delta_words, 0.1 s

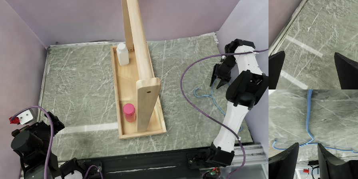R 444 800 368, -9 97 -24, 90 -2 -44, 36. L -393 650 126, -49 44 75, 84 0 55, 86. Camera 833, -2 92 40, 100 2 0

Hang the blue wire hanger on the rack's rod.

R right 4 down 6 away 12 tipaway 5 tipright 1 open 1 L right 0 tipaway 0
